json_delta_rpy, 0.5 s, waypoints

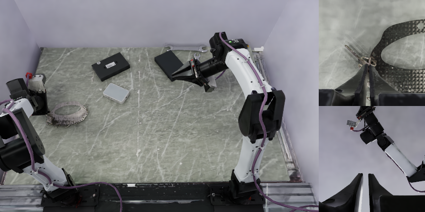R 366 -78 250, -6 82 -57, -99 -12 -7, 7. L 347 455 49, 62 5 -79, 8 -100 0, 3. Camera -177 10 952, 51 -3 -86, -1 -100 3

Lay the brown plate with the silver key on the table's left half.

{"right": {"rotation": {"roll": 0.0, "pitch": -0.1, "yaw": 0.0}}, "left": {"position": {"x": -1.2, "y": -0.6, "z": 0.5}, "rotation": {"roll": -0.2, "pitch": 0.3, "yaw": -0.1}, "grip": 0.22}}
